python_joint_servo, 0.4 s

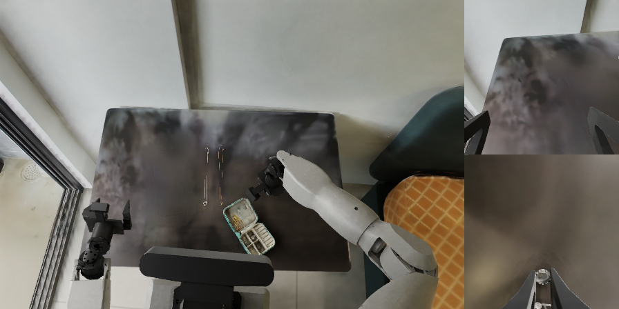R joints -48 -41 75 88 24 -4 76, 540 -142 20, -8 8 -99, 77 64 0, 13. L joints -37 8 16 -129 11 24 7, 412 346 160, 94 2 -34, 1 -100 -4, 89. Camera 63 -33 1276, 44 2 -90, 7 -100 1
right.servo_j([-0.846, -0.714, 1.305, 1.534, 0.411, -0.078, 1.320])
right.gripper.move(0.013)
left.servo_j([-0.640, 0.141, 0.284, -2.254, 0.195, 0.424, 0.126])
left.gripper.move(0.089)

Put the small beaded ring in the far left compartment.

right.servo_j([-0.863, -0.733, 1.288, 1.571, 0.400, -0.099, 1.335])
right.gripper.move(0.000)
